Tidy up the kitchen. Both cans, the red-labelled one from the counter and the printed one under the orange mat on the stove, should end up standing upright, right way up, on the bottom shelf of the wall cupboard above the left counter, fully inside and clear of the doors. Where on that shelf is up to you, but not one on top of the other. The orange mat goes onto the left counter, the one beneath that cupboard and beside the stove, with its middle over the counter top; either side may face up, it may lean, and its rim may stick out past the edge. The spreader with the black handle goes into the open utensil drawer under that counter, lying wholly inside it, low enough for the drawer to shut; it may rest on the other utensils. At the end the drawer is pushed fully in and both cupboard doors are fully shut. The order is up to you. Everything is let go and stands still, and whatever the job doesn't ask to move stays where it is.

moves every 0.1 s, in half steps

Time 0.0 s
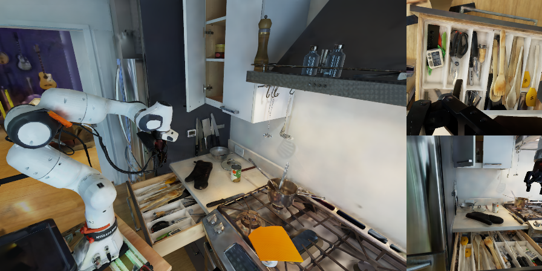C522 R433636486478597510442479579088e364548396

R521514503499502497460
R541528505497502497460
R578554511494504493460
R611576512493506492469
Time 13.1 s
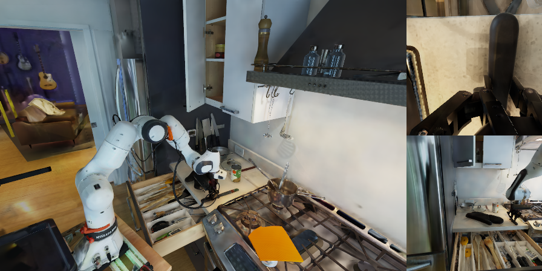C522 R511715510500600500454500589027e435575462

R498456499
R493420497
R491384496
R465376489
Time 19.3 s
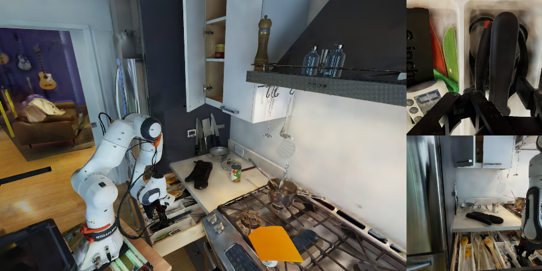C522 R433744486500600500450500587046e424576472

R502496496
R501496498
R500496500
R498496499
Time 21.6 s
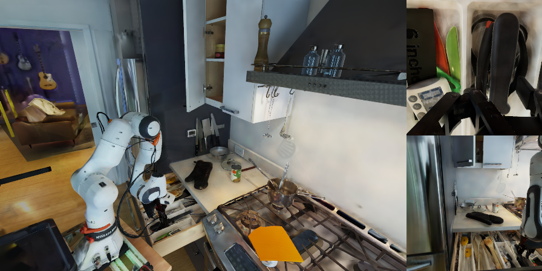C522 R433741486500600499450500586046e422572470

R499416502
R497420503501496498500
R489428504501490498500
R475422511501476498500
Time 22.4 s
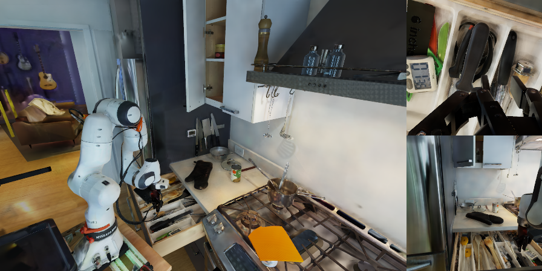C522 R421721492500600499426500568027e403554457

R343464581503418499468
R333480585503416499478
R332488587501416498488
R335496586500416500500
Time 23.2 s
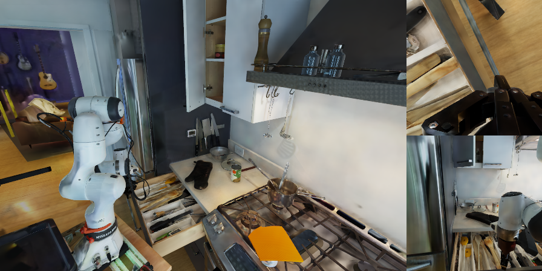C522 R371715511501600500400501491000e383552459

R373566524500438500500
R413602518499448502500
R446630522501458503500
R477638527503468503500
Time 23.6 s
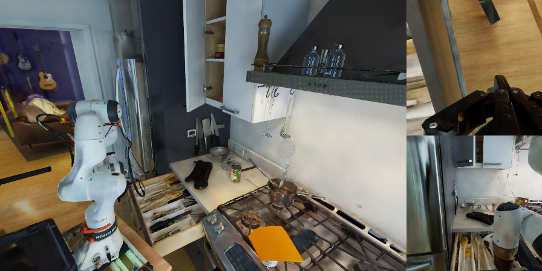C522 R358722511501600499406501467000e376557466

R494636528503476503500
R505612533504480502500
R510584537504484502500
R515556540506486501500
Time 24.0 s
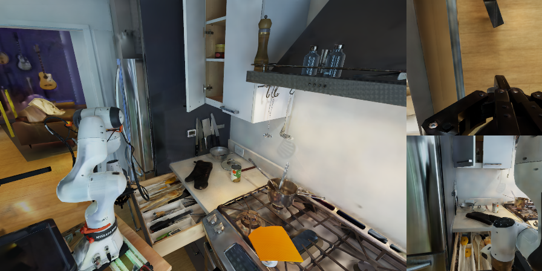C522 R360737512502600498410501457000e372569479

R519536541506488501500
R521526540506488501500
R523520537506488501500
R526520536506490501500
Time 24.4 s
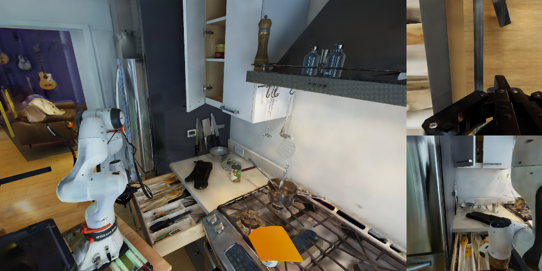C522 R364738516504600499412503453000e372571480

R530522535507492499500
R552524545509496495500
R576528560511500490500
R613530581514504482500
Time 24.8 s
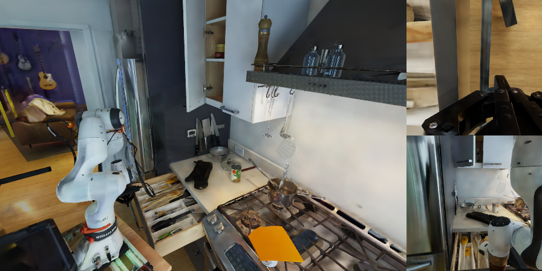C522 R368738518506600501413505451000e372571481

R642532599517504477500
R661536609519506473500
R671538613519506471500
R672538614519506471500
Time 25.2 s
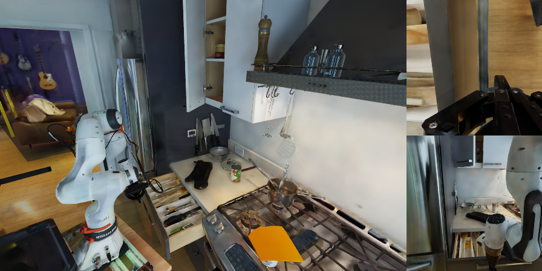C522 R388739530518598507412520456000e368576483

R669538613519506471500
R661538609518506471500
R654534606518506471500
R649532604517506468500
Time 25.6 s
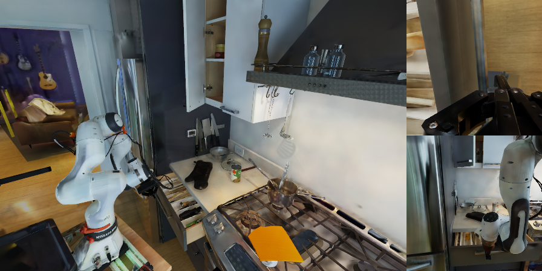C522 R411739543532594512414534463000e366584488

R647530603517506468500
R640526598516506470500
R635522595516506470500
R621520587512504473500
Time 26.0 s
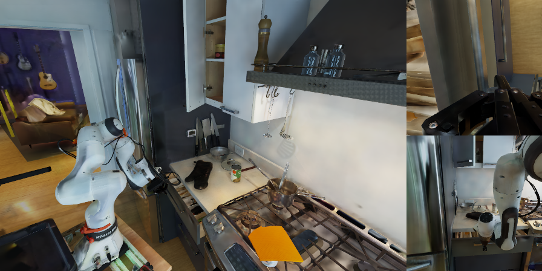C522 R430740554545588516417547469000e364593492

R607516579511504474500
R586514567509504480500
R567516556507502485500
R553518548506500492500
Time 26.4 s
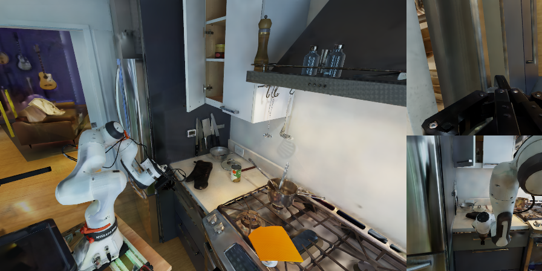C522 R443738562553583517422556473000e364600495

R547522543504500495500
R543524537
R542524534
R538524532
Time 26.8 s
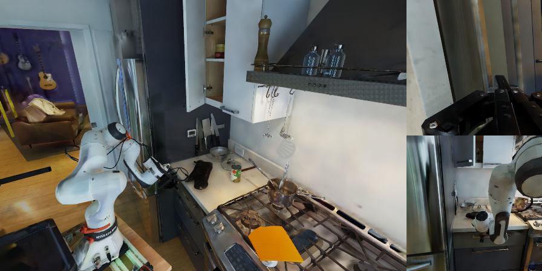C522 R448737565555582518422557475000e367602496

R534524531
R531524529
R527526527498494499500
R525526527498494499500
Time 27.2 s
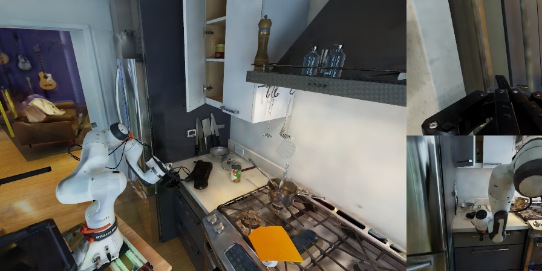C522 R451736567555582518422558476000e370603497

R525526527497494501500
R524526524500494500500
R524526524500494500500
R524522524500494500500
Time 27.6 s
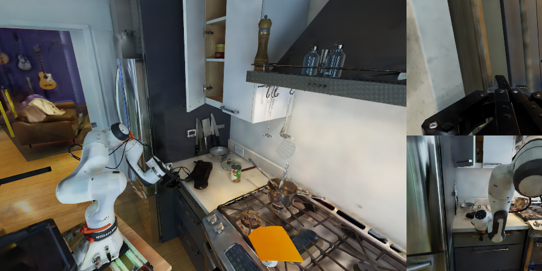C522 R451737567555582517422557475000e370603497

R524522524500494500500
R524522524500492500500
R525522522500492500500
R525522522500494500500
R525520522500494500500
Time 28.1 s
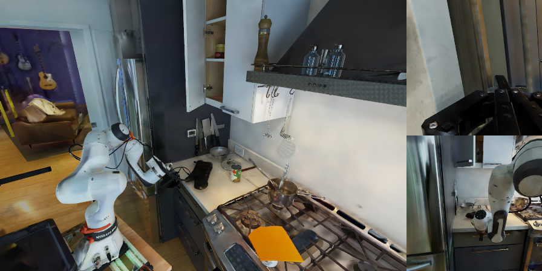C522 R451737567554582517422557475000e371603497

R501518512501494498500
R478514499501494498500
R446502484501494498500
R411488469501494498500
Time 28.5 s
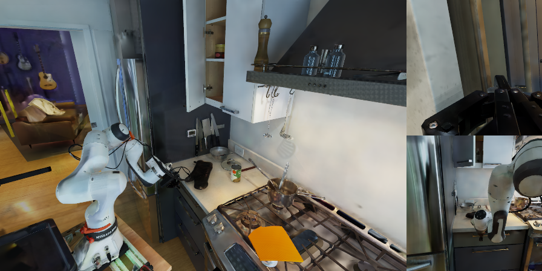C522 R450737567555582517422557474000e369602497

R404450470503494497500
R409412477505494498500
R434358495505496498500
R458322505507496499500
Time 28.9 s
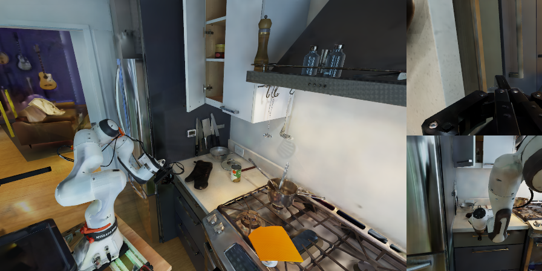C522 R441724568558579521426562472000e359595491

R474298510504496500500
R476290509501494498500
R472292509500492500500
R466296511500490500500
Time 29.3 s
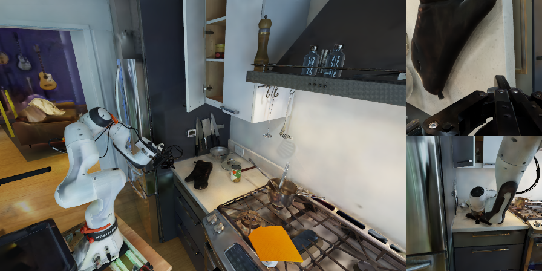C522 R443692573562575524430566474000e358576480

R461300513500490500500
R461304518500490500500
R462304522500488500500
R462302531500488500500
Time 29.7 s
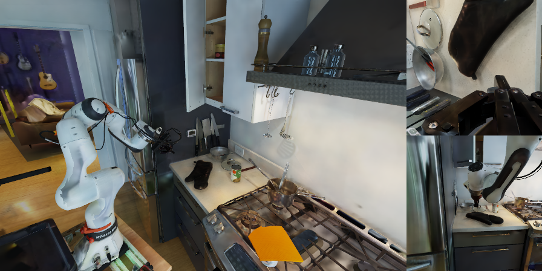C522 R443661576564573525432568473000e362560465

R463296538501486498500
R465292544503486497500
R464288545503486497500
R465288548503486497500
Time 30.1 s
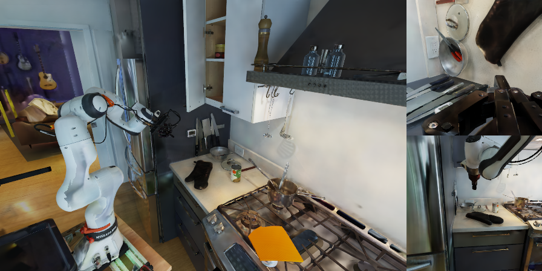C522 R443631581565571528435571472000e370551454

R467286553505486494500
R469284559507484490500
R477288566512484483500
R482294575514484478500
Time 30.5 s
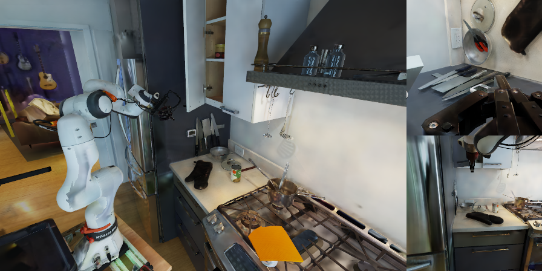C522 R445604586566568531439573471000e377548449

R493310589519484467500
R506322599521484459500
R519346609525484450500
R522364622527484444500
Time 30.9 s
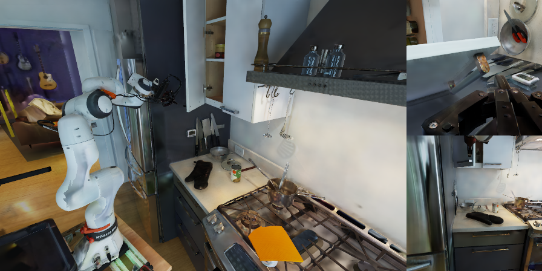C522 R452574595574552542453585478000e376550453

R519392618524484445500
R516412610523486449500
R511436593521486459500
R510452577517486468500
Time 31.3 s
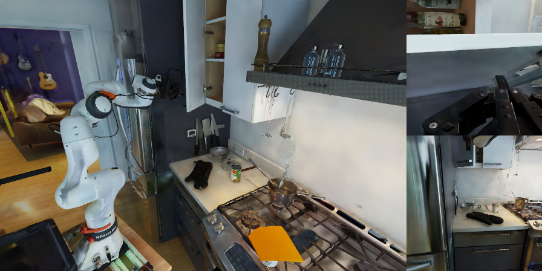C522 R463562604582532548473595484000e374555462

R511470553512488477500
R514480537511488485500
R517488525509488491500
R517496521508488493500
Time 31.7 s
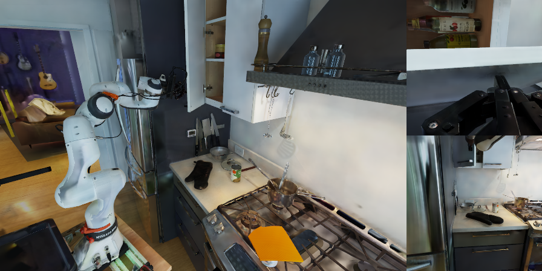C522 R471559604583526549478597486000e375557465

R540504509505488494500
R556514503504488495500
R571522503503488497500
R581526505503488499500
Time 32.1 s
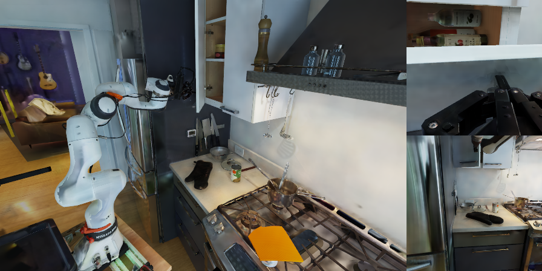C522 R484558600584523548480597488000e379557466

R584530518501486498500
R583530530501486498500
R581526549501486498500
R579522564502486496500
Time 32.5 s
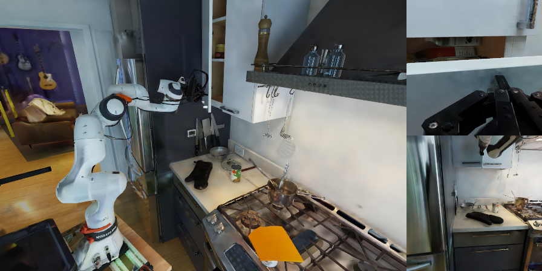C522 R506561594584524548478597489000e390559469

R567522576500486496500
R557524583500486496500
R545526586501488494500
R536528586502488495500
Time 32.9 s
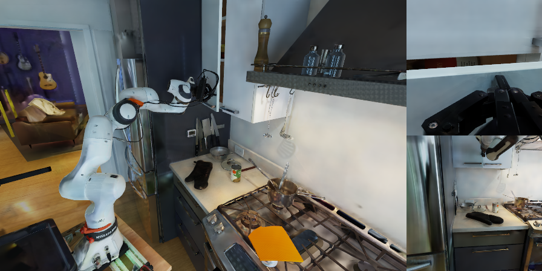C522 R519561596584525549479597488000e400564473

R524528583502488496500
R515530579502488496500
R499528572501490498500
R487528564501490498500
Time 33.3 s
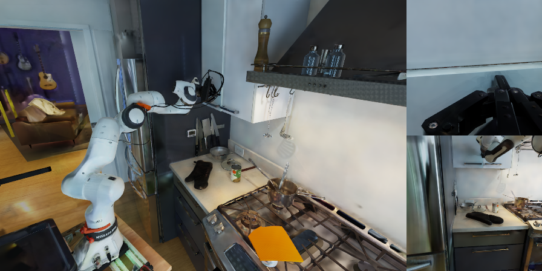C522 R526562600583523550480597489000e408570476

R477528557500492500500
R469530554500492500500
R468530552499492502500
R469532550499492502500
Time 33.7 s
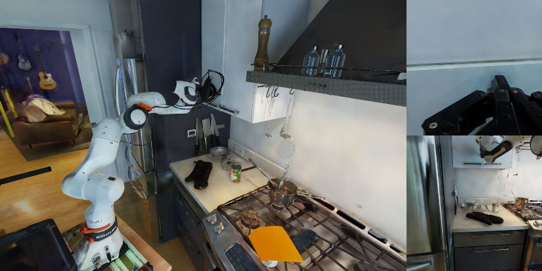C522 R526562603583522551481598489000e409573478

R475530541497492501500
R485522528
R494510513
hold
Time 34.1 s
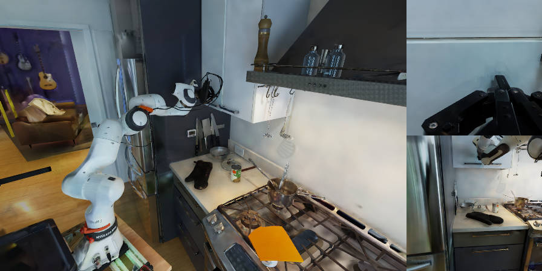C522 R523566608581523553481597487000e409575480

R504492495
R502492495
R500498496
hold
